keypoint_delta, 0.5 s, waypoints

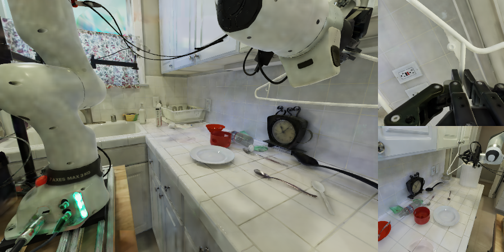R 363 -80 373, 89 9 45, 27 -89 -36, 7. Camera 319, 0 23 97, 100 -1 0

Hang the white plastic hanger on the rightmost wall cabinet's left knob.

R498500499489537515510465486
